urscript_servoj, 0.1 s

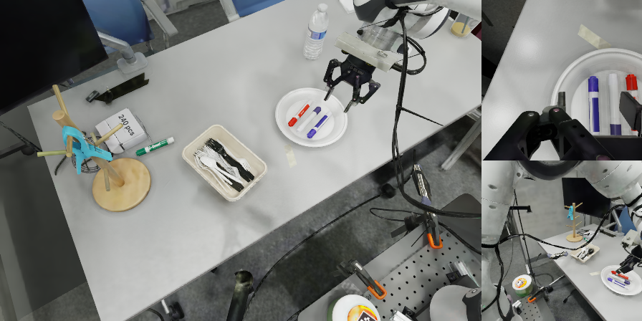R joints -12 31 -7 -104 29 112 38, 566 -84 145, -16 48 -86, 95 30 0, 60. Camera 265 411 827, 38 -24 -89, -53 -85 0
servoj([-0.2083, 0.5341, -0.1182, -1.8078, 0.5063, 1.9580, 0.6583])
rq_move(85)

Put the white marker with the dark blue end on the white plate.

halt
